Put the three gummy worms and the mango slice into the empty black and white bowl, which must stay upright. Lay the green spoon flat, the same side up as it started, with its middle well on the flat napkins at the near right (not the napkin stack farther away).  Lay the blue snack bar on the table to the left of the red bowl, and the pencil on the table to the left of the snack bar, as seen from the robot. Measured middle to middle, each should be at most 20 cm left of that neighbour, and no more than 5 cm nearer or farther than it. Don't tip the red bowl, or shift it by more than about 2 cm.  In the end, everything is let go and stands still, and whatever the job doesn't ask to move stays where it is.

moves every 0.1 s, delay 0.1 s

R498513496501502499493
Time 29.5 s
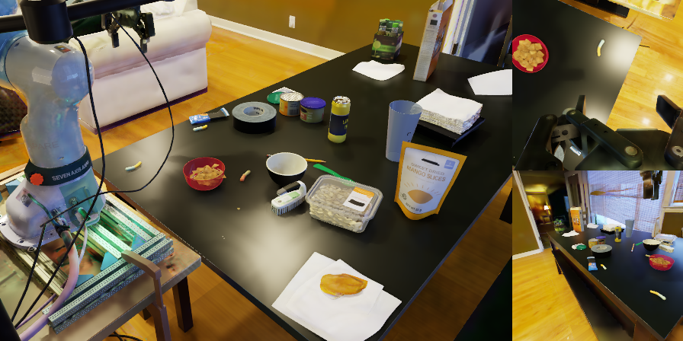C534 R415594532493599492408497539088e384489430

R497527493501504499493
R494552487503509498481
R490571482504512497486
R488585477504514496474
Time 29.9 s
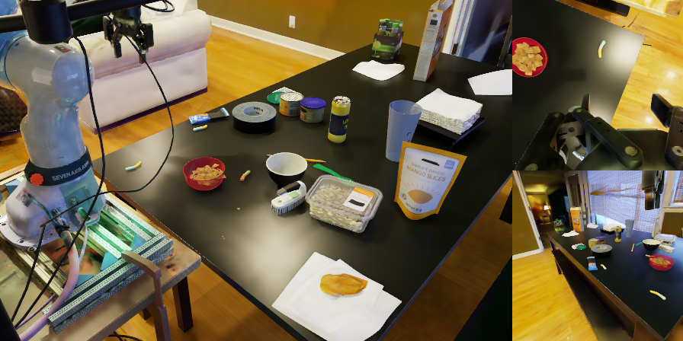C534 R415605529494600494411497545069e385489432

R487591474504515495484
R487592475504516495473
R488592476504516496480
R490584482503513497484
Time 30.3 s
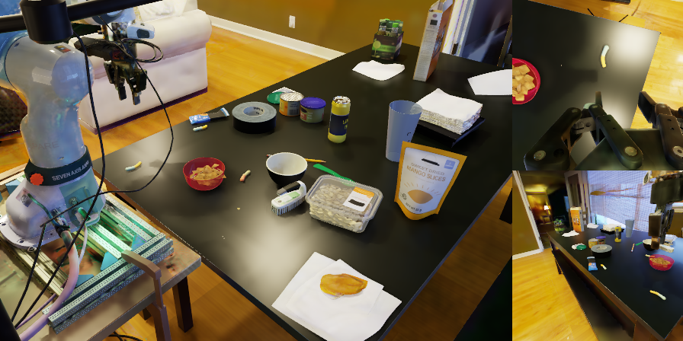C534 R411632521499600498418500557041e388488441

R492578487502510499493
R495561495501507500495
R495548501501505502500
R495531504501504503500
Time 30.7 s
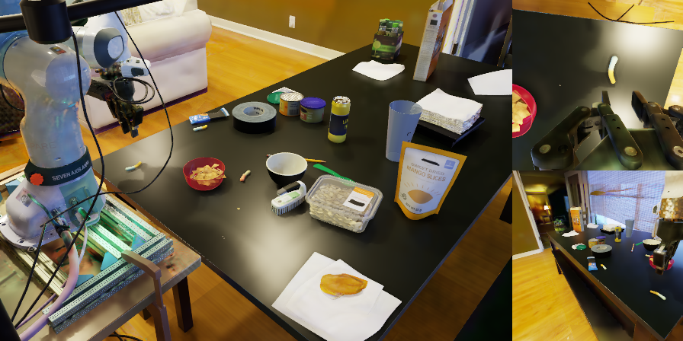C534 R410651516503600499422503562034e398489459

R498517507501503503500
R500507508501502502500
R502502508
R502499507
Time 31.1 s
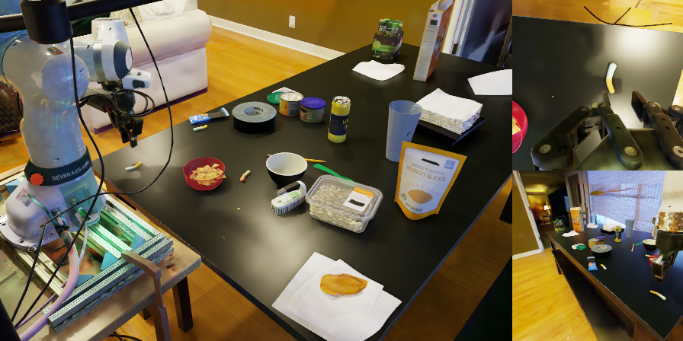C534 R409656517500600499423501563034e406491467

R502499505
R502500503
R501500502
hold
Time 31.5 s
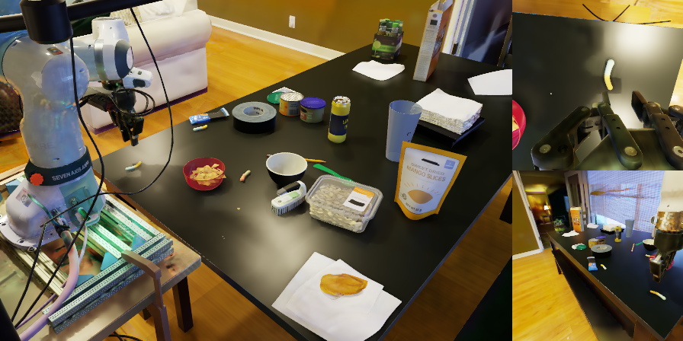C534 R409656518501600500423501564034e406492468

hold
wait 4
R501514495
R501527491
R500537488e515526554
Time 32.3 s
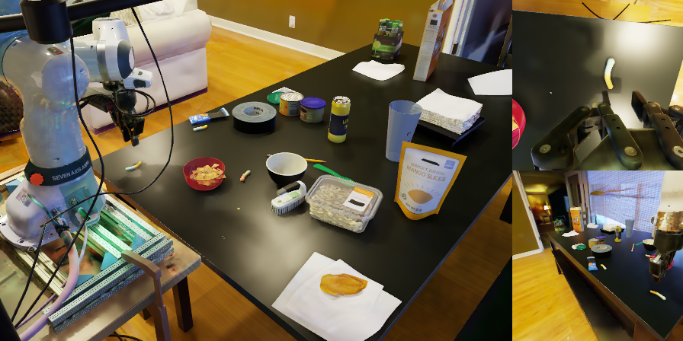C534 R410657518501600501423500563034e408493471

R498535489e508526554
R497536493e495529559
R498533499
R499528503
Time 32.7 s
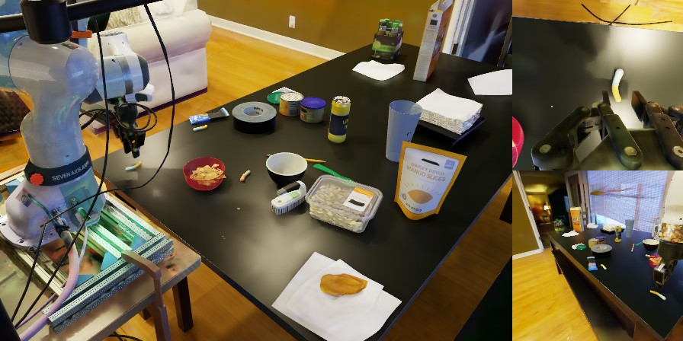C534 R410665514499600501423499564034e410499482

R500524505
R500517504
R500514504
R500511504
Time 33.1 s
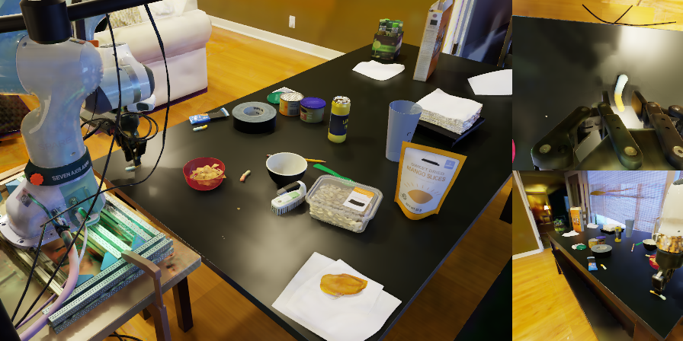C534 R410671514500600499423500564034e405505493

R500510504
R499508504
R499508504e483512516
R499508504e483513516
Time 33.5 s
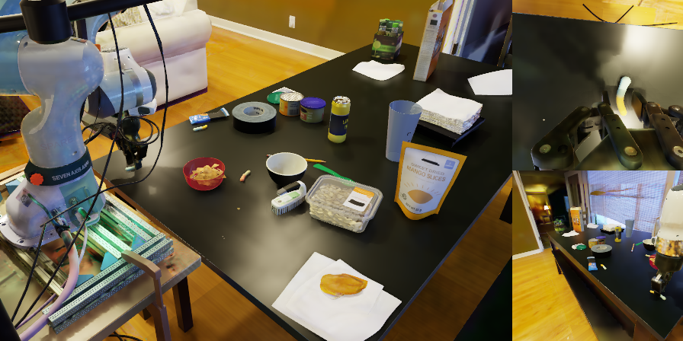C534 R410674514500600500423500564034e403508497

R499507504
R499505504
R498503503
R498500503
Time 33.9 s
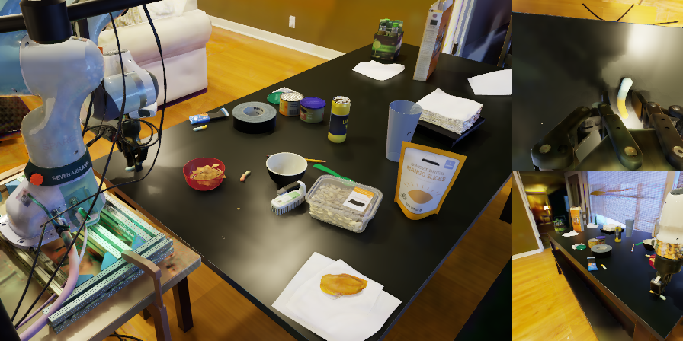C534 R410676514500600499423500564034e400510500

R498499503
R498499503
R498499503
R498499502
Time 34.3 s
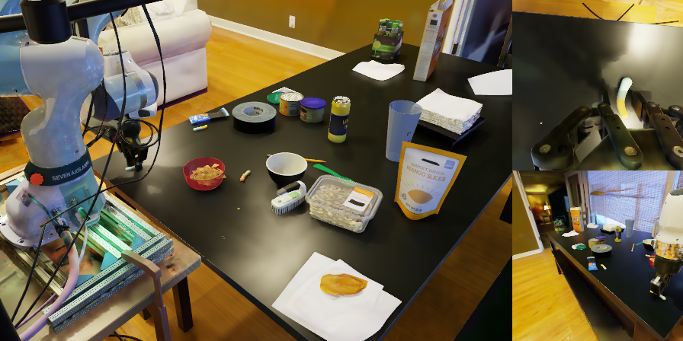C534 R410676515500600500423500564034e399511500

hold
hold
hold
R501501500
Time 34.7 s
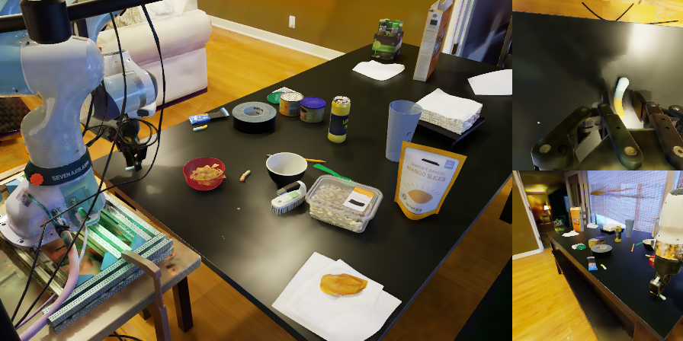C534 R409676515501600500423501564034e398511500

R501503500
R500503500
R500503500
R500503500
R500502500
hold
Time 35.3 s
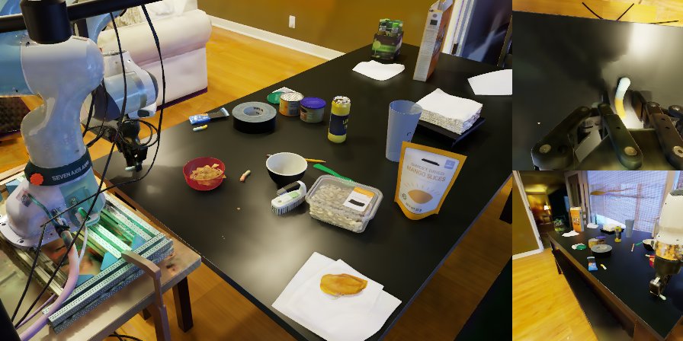C534 R409676515500600500423500564034e398511501

hold
hold
hold
hold
hold
